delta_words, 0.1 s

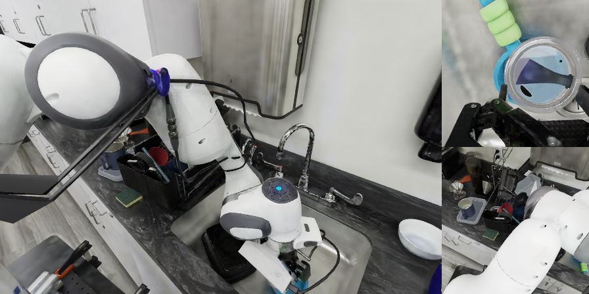R 168 643 369, 17 98 9, -64 5 76, 84. Camera 740, -2 51 86, 100 3 0

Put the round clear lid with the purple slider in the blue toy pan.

R right 15 up 5 away 14 tipaway 1 tipright 2 close 39
